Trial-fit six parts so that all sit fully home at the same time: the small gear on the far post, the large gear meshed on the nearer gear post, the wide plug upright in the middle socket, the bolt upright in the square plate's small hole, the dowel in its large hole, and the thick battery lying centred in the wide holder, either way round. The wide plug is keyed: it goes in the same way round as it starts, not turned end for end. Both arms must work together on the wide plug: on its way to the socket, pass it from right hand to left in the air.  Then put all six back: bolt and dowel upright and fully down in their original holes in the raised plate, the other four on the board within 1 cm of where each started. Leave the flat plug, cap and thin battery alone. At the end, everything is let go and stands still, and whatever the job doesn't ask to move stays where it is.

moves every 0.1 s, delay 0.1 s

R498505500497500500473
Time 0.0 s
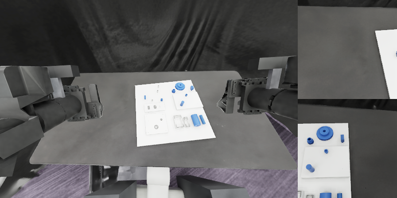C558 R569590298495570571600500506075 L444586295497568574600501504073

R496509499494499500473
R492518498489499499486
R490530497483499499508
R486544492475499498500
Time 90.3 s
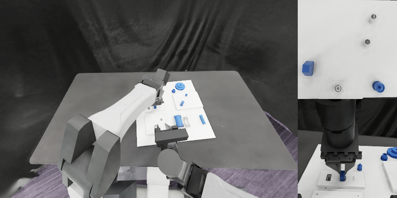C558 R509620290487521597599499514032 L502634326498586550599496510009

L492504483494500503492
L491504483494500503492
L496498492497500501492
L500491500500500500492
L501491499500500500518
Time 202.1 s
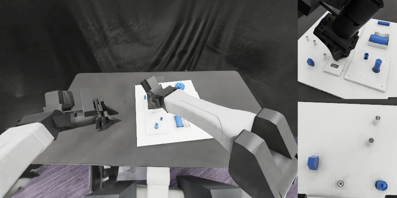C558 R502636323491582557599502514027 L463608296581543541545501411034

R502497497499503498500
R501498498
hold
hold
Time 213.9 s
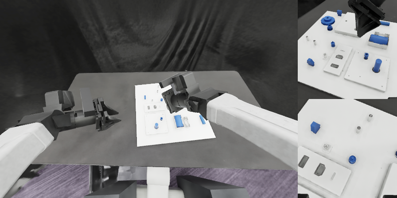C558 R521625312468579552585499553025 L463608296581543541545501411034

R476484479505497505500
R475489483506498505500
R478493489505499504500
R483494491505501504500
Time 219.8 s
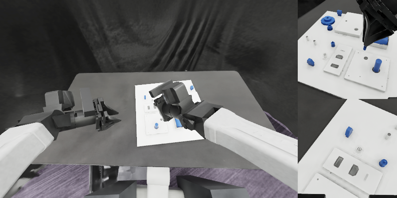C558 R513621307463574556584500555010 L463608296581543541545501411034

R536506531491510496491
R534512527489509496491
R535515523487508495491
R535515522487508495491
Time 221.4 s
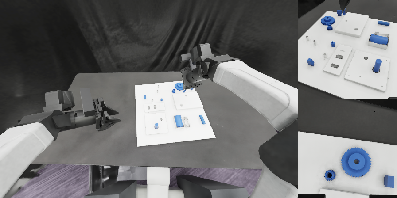C558 R545619340488584553597500522010 L463608296581543541545501411034

R515521498490504498491
R513523496490503499491
R511524497490503499491
R511523499491502499491
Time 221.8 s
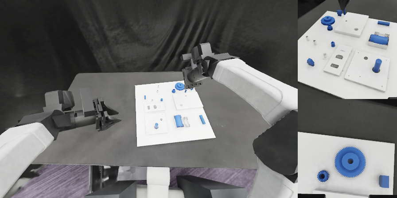C558 R547622341489586550598500521010 L463608296581543541545501411034

R510519499492502499491
R509516498493502499491
R508513497494502499491
R508513497494502499491
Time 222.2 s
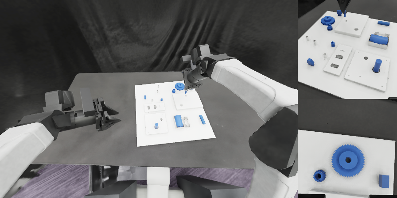C558 R547623341490587548598500520010 L463608296581543541545501411034

R508512498494502499491
R508512498494502499491
R507512497495501500491
R505509496496501500491
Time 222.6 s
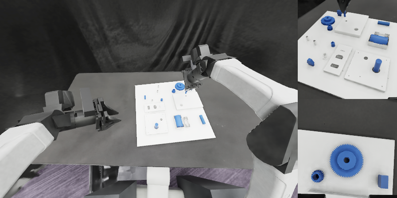C558 R549625341491589546598500519010 L463608296581543541545501411034

R502505497
R499502498
R498501500
R498500501
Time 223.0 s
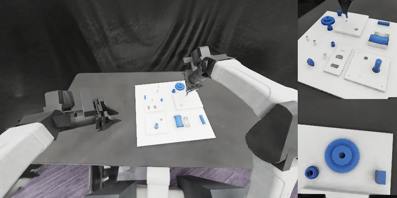C558 R550626340492590544598500518010 L463608296581543541545501411034

R498500501
R498500501
R498500501
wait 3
R499502501
R499505501500500500491
R499507500499500500491
R499510500
R500511500498500500491
R500511500
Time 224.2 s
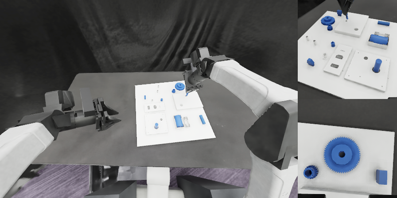C558 R550628340492590542598500518010 L463608296581543541545501411034

R500510500498500500491
R499509500
R499508500
R499509500499500500491
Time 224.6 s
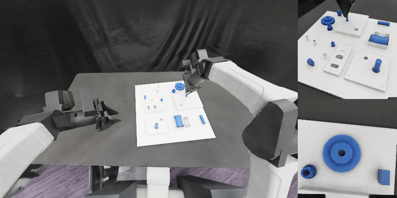C558 R550630339492591541598500518010 L463608296581543541545501411034

R499510501
R499511502
R499511504
R499512505500500500491
R498513505
R498514504
R499514504
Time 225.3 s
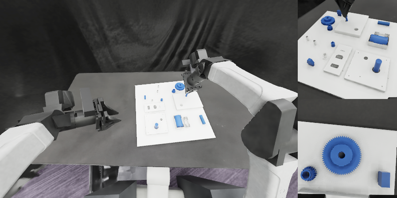C558 R550630340492591541598500518010 L463608296581543541545501411034

R499514504
R500514504
R499514503
R500514503
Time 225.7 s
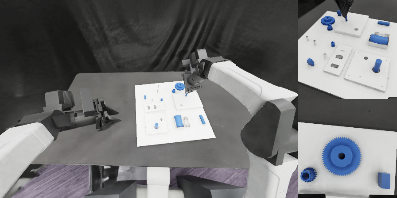C558 R550630341492591542598500518010 L463608296581543541545501411034

R499513502
R500510501
R500510501
R501510498502500500491
R501510496505500501491
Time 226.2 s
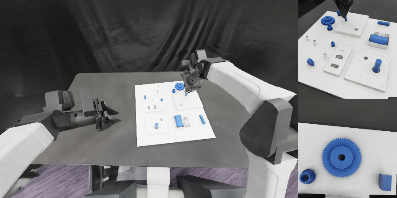C558 R550631341492591542598500518010 L463608296581543541545501411034

R501511493506500501491
R502511491506500501491
R502511489505500501491
R502511487505500501491
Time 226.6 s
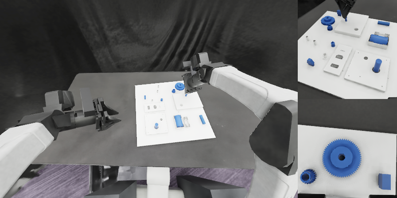C558 R550632341490586550598500518010 L463608296581543541545501411034

R502511484504500501491
R502510482504500500491
R503507483
R503509484498500499491
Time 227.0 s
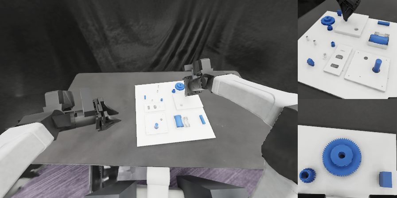C558 R550634340489581558598500518010 L463608296581543541545501411034

R504511484495500499491
R504514483493500499491
R503514483493500499491
R503514483493500499491
R503514483493500499491
R503514483493500499491
R503514483493500499491
R502513483493500499491
R502513483493500499491
R502513483493500499491
R503513483493500499491
R501502492497500499491
R499490500500500500491
R499490500500500500516
R501490500500500500516
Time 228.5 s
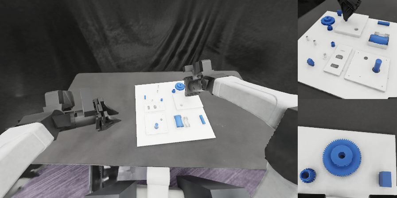C558 R550634340489581558598500518010 L463608296581543541545501411034

R501491500500500500515
R500489501
R499488502
R499488503
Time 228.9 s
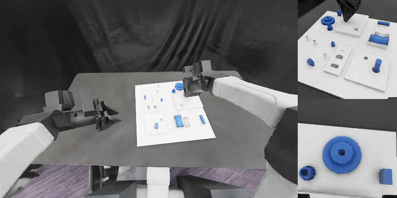C558 R550634339489582556598500518024 L463608296581543541545501411034

R499487504
R499478505505500501500
R499470505507500501500
R499458505511500502500
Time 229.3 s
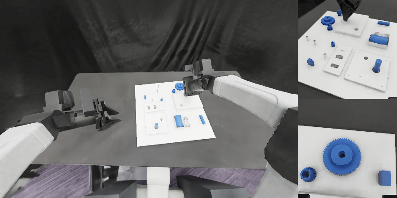C558 R550633340489582557598500518024 L463608296581543541545501411034

R498443506515500502500
R494433501514499502507
R491432496512497502507
R485433487507495501500
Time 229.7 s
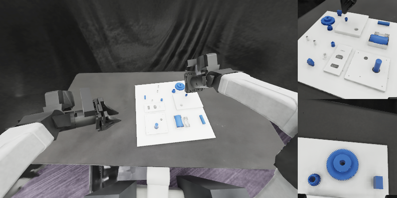C558 R550620341488576564598500518033 L463608296581543541545501411034

R478432478504494500500
R471442469502491500500
R469453463502489500500
R472465461501489500500
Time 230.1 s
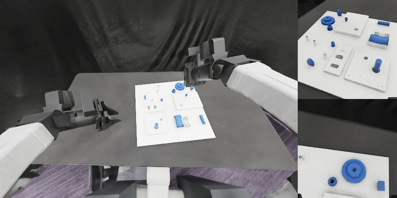C558 R542605336483574566597500525032 L463608296581543541545501411034

R472479461500488500500
R471489459499487499500
R469497455498486499500
R467499454498486499500
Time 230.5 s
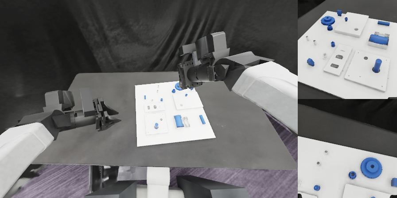C558 R532600326477574564594500535032 L463608296581543541545501411034

R467498455499486500500
R468495457501486500500
R469495458501486500500
R469495459501486501500
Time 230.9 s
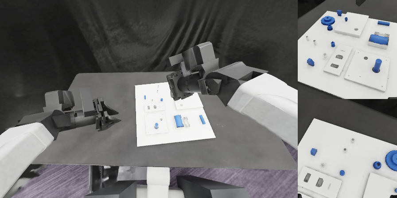C558 R521601314470575558589500546032 L463608296581543541545501411034

R470495460501486501500
R472504461501487501500
R473512463501488501500
R475517467502489501500
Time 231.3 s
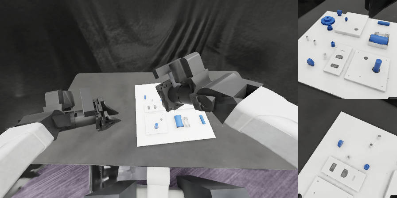C558 R512603302464577552582500557032 L463608296581543541545501411034

R477522477504491503500
R479524486506493504500
R481525492507495505500
R480525498507496506500
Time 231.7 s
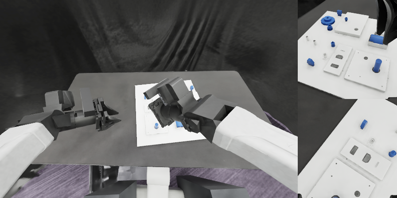C558 R508616293462581546577500564032 L463608296581543541545501411034

R479524503508496506500
R481521507507498506500
R484522508505498504500
R488523507502499502500
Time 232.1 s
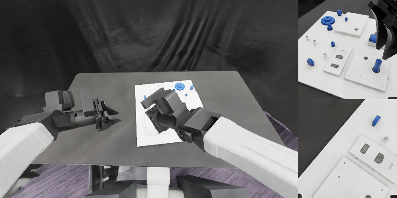C558 R504623293459578547575500566032 L463608296581543541545501411034

R492518505
R494517502501499501500
R496515500501499500500
R497516499500499500500
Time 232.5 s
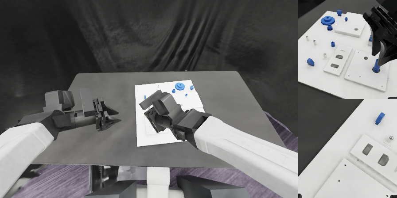C558 R503627294459579546575500566032 L463608296581543541545501411034

R498515498
R498514498500499499500
R498514498500499499500
R498515498499499499500
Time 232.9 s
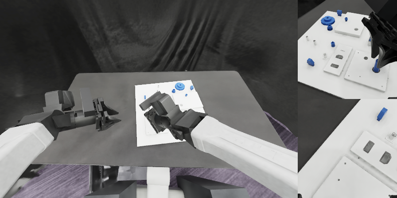C558 R503629294461581545575500566032 L463608296581543541545501411034

R498515497
R498512498
R498508498
R498507498
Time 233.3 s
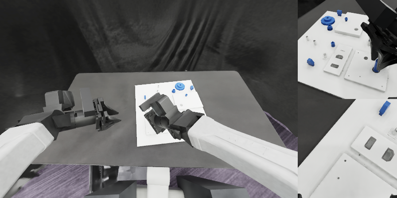C558 R504631294462582543575500566032 L463608296581543541545501411034

R498507498
R497507498
R498507498
R498506499
R497502500
R497500502
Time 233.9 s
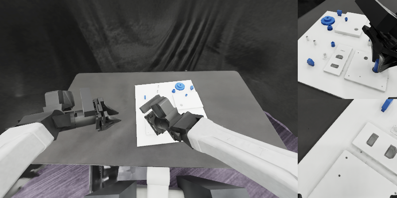C558 R504633293461581543575500566032 L463608296581543541545501411034

R498499501
R499500500
hold
R501502499
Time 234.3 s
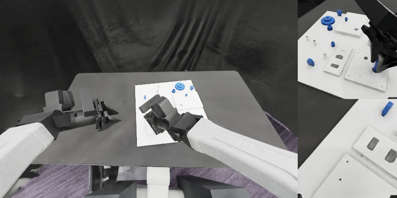C558 R503633293460581544575500567032 L463608296581543541545501411034

R501502499
R501501499
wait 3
R501501499499501499468
R501501499499501499468
R501500499499500499483
R501500499499500499488
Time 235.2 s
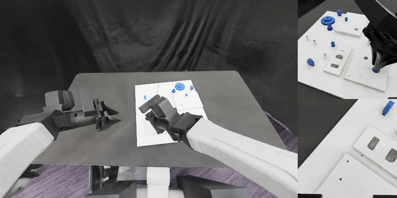C558 R503633293461581544575500567013 L463608296581543541545501411034

R501500499499500499488
R501500499499500499488
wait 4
R501491500501500501490
R500482500503500503490
R500468501506500505490
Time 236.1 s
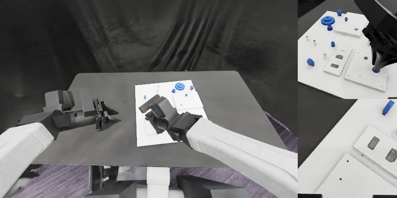C558 R503633293461581544575500567013 L463608296581543541545501411034

R499455501508500507490
R510456510507504506490
R520463519504507504490
R529474529502510502490
R536481535500513501490
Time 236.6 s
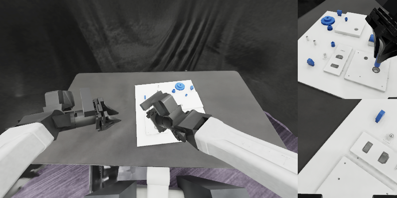C558 R506626296461579547577500563013 L463608296581543541545501411034

R536486534499512500490
R534491531497511500490
R534496530496511499490
R535497529495511499490
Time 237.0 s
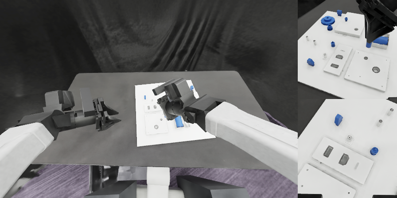C558 R518623307470581550586500552013 L463608296581543541545501411034

R535496530496511499490
R535495530496511499490
R533494529497510499490
R524495521498507500490
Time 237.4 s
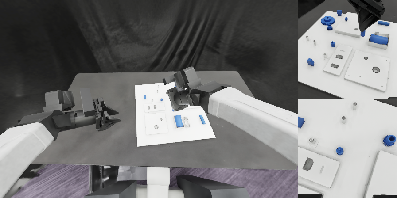C558 R529623316479585548592500540013 L463608296581543541545501411034

R521496517498507500490
R519496515498507500490
R519495517499507500490
R520495517499507500490
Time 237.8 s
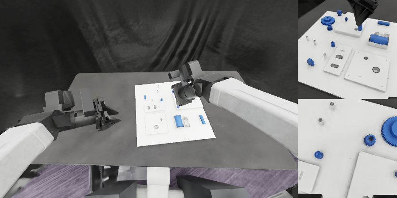C558 R534624320483587546594500535013 L463608296581543541545501411034

R518495515500507500490
R512495511501505500490
R508498508501504500490
R507500508500503500490
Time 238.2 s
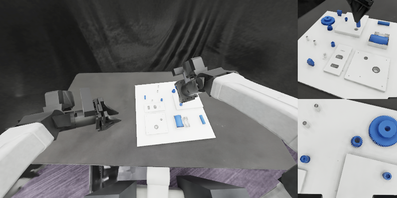C558 R537624322485588544595500532013 L463608296581543541545501411034

R508502510500503500490
R509502510501503500490
R510502510501503500490
R509499509502503501490
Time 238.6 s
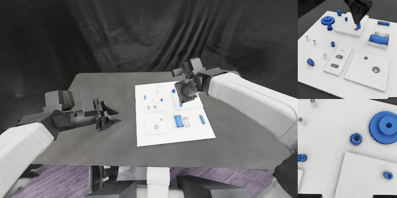C558 R538626322486590541595500531013 L463608296581543541545501411034

R507498509502503501490
R506495509503502501490
R505495509503502501490
R505494509503502501490
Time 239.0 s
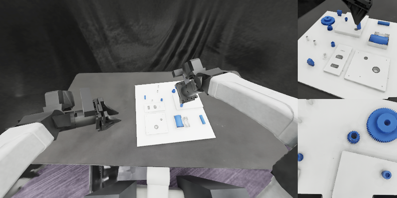C558 R539627322487590541595500531013 L463608296581543541545501411034

R505494509504502501490
R504495508503502501490
R502496507503501501490
R500496506503500501490
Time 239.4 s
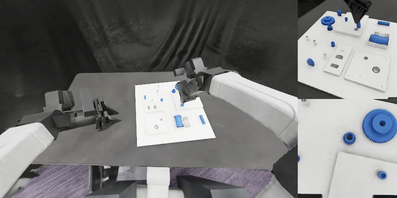C558 R540627323487590541596500529013 L463608296581543541545501411034

R498496505
R498496505
R498496505
R499497505
R499497504
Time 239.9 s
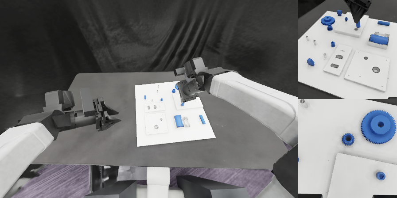C558 R540627324487590542596500529013 L463608296581543541545501411034

R499498502
R500498501
hold
hold
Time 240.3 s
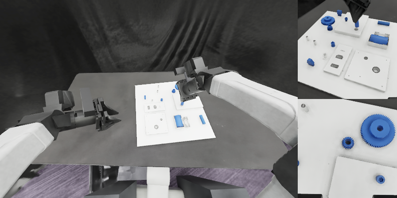C558 R540626325487589544596500529013 L463608296581543541545501411034

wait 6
R500502499
R500504498499500500490
R500506498498500499490
R500509498
R501511498497500499490
R500513497496500499490
R500516497496500499490
R500518497495500499490
R500520496495500499490
R501521496494500499490
R500520498495500499490
R500520499496500499490
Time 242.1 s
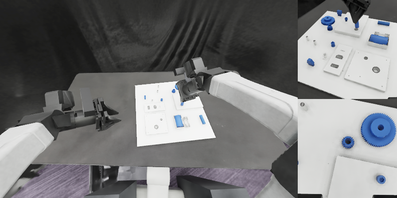C558 R540628325487590543596500529013 L463608296581543541545501411034

R500519501497500499490
R499518502
R499518503
R499519502
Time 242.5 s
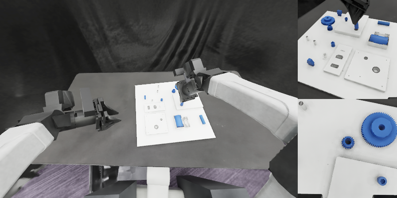C558 R540629325487589543596500529013 L463608296581543541545501411034

R499517502
R499514502
R499512502
R499512502
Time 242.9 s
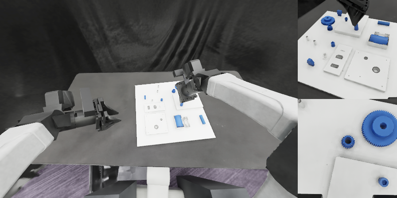C558 R540630325487590542596500529013 L463608296581543541545501411034

R499512502
R499511500
R499507500
R499507500
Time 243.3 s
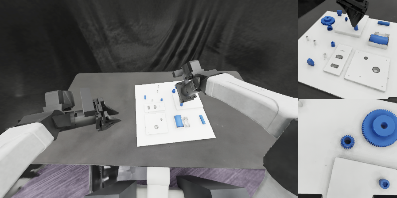C558 R540631326488590541596500529013 L463608296581543541545501411034

R499507500
R500507497502500501490
R501507495504500501490
R501508492506500502490
R502508490507500502490
R503508488506500502490
R503508486505500502490
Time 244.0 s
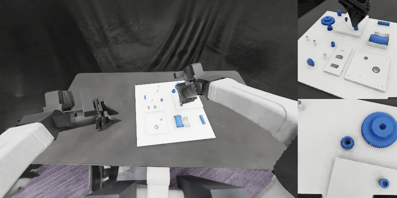C558 R540632325485586549596500529013 L463608296581543541545501411034

R504507484505500501490
R504506482505500501490
R504504482
R504506483498500500490
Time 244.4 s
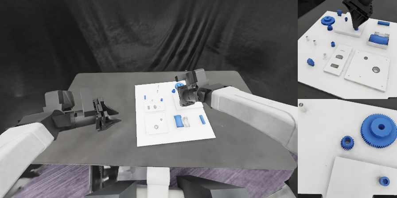C558 R540633325483581556596500529013 L463608296581543541545501411034

R504508482495500499490
R504510482494500499490
R504510482494500499490
R504510482494500499490
R504510482494500499490
R504510482494500498490
R504510482494500498490
R504510482494500499490
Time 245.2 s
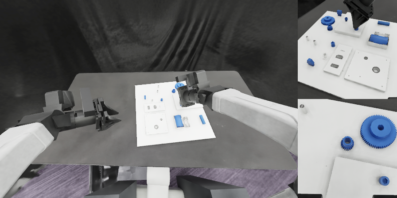C558 R540633325483581556596500529013 L463608296581543541545501411034

R504510483494500498490
R504510483494500498490
R504510483494500498490
R502500491497500499490
R500491500500500500490
R500491500500500500516
R500491499499500500516
